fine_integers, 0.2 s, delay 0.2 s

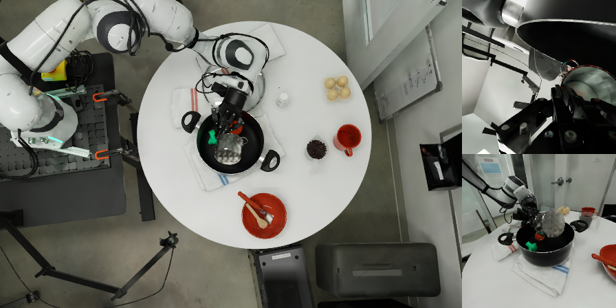R 538 -115 157, -52 -83 -21, 83 -42 -37, 4. Camera 536 -423 1444, 3 19 -98, 99 -13 0
53830,-11485,15723,16658,13998,-16777,446

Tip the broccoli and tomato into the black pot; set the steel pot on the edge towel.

53835,-11493,15679,16661,14003,-16754,48
